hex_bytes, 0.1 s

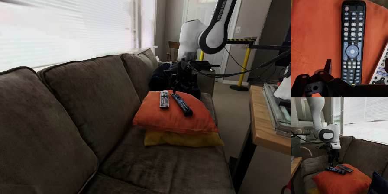R 201 276 715, 0 100 0, -97 0 -22, 84. Camera 537, 1 39 92, 100 -1 0

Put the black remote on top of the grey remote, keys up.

7FF7FB875800800800000
